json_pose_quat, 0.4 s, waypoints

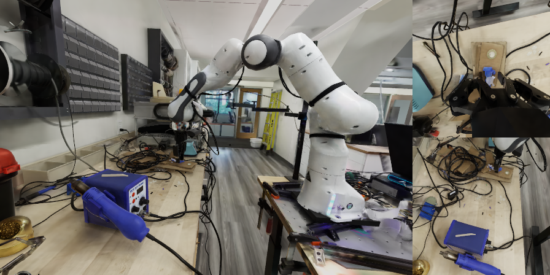R 575 -310 61, 0 1 -100, 20 98 1, 50. Camera 417 566 361, 2 -98 -19, -100 -3 5
{"arm": {"position": [0.575, -0.310, 0.061], "rotation": [0.003, -0.102, -0.995, -0.005], "gripper": 0.050}}

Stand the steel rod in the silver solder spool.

{"arm": {"position": [0.585, -0.303, 0.082], "rotation": [0.003, -0.166, -0.986, -0.001]}}
